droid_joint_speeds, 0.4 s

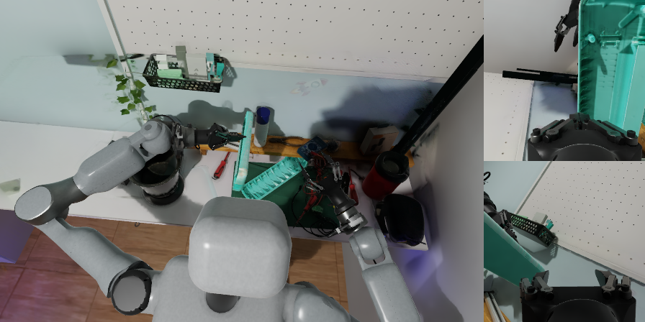R joints 56 -30 -86 135 53 14 -14, 429 -232 366, 77 59 24, 42 -76 50, 76. L joints 133 31 -118 -108 -20 -20 26, 492 -13 363, 28 -93 -23, -19 18 -97, 2. Camera -114 -40 1119, 56 3 -83, 9 -100 2

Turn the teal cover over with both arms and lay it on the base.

[0.08, 0.32, -0.53, -0.04, -0.60, 0.47, 0.69, 0.21, 0.22, -0.03, -0.05, -0.17, -0.18, 0.24, -0.60, 1.00]
